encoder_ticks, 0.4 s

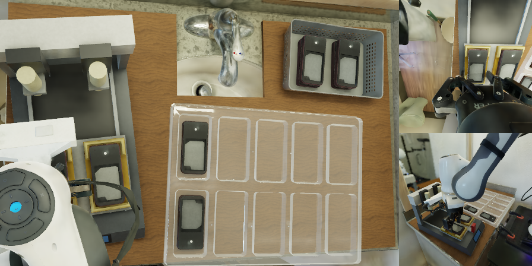R joints -110 -14 151 -138 16 148 -164, 380 317 109, -2 2 -100, 18 -98 -3, 69. Camera 435 236 868, 8 -23 -97, 6 -97 23
796,1893,3761,479,2229,3735,177,69

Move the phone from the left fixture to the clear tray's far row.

773,1857,3775,500,2226,3746,171,70
